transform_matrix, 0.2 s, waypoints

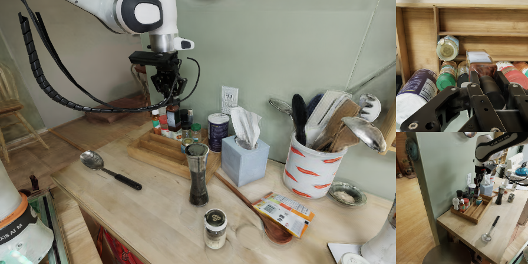R 521 22 235, -1 0 -100, -36 93 0, 27. Camera 179 -553 500, 54 67 -51, 77 -64 -3
matrix: -0.933 -0.361 -0.006 0.521 -0.361 0.933 -0.002 0.022 0.007 0.000 -1.000 0.235; gripper: 0.027

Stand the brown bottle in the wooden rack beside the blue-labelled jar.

matrix: -0.932 -0.361 -0.005 0.517 -0.361 0.933 -0.002 0.021 0.006 0.000 -1.000 0.218; gripper: 0.000
